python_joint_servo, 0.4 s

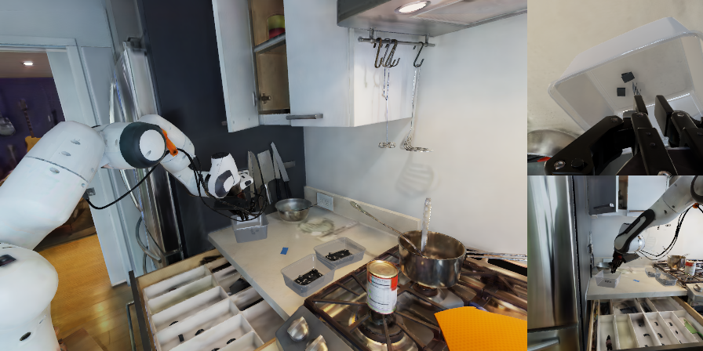R joints 14 44 0 -87 1 156 -11, 782 196 110, 37 10 -92, -37 93 -5, 16. Camera 6 -579 580, 75 62 -25, 62 -78 -9
arm.servo_j([0.242, 0.773, 0.001, -1.526, 0.020, 2.716, -0.188])
arm.gripper.move(0.016)

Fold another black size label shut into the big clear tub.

arm.servo_j([0.174, 0.480, 0.081, -2.003, -0.018, 2.643, -0.455])
arm.gripper.move(0.040)
